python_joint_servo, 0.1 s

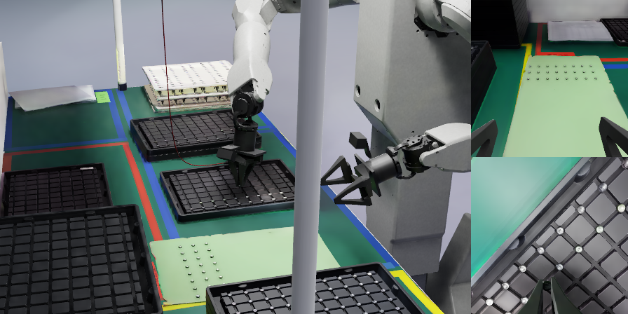R joints -67 -45 102 110 -106 -49 -41, 452 -69 71, 14 14 -98, 71 -71 0, 7. L joints -50 4 9 -140 8 19 5, 334 270 190, 95 -2 -32, -2 -100 0, 89. Camera 916 1650 891, -23 -89 -39, -97 25 0
right.servo_j([-1.168, -0.782, 1.784, 1.927, -1.853, -0.851, -0.716])
right.gripper.move(0.007)
left.servo_j([-0.872, 0.066, 0.159, -2.435, 0.134, 0.330, 0.080])
left.gripper.move(0.089)

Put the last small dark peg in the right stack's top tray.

right.servo_j([-1.135, -0.877, 1.743, 1.963, -1.762, -0.891, -0.650])
right.gripper.move(0.003)
left.servo_j([-0.872, 0.066, 0.164, -2.437, 0.135, 0.331, 0.080])
